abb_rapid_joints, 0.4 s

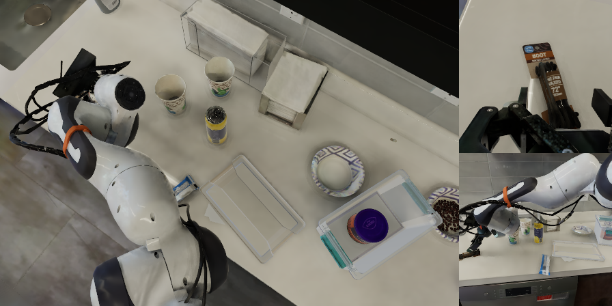R joints 32 63 21 -63 26 161 106, 628 658 66, 19 69 -70, 98 -14 13, 73. Camera 298 95 959, 31 11 -94, 35 -94 1
MoveAbsJ [31.7,63.5,20.6,-63.0,26.4,160.9,106.5], vmax, fine, tool0;
g_MoveTo 72.6;

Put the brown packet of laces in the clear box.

MoveAbsJ [35.4,73.7,18.6,-48.4,24.6,158.0,107.6], vmax, fine, tool0;
g_MoveTo 73.4;
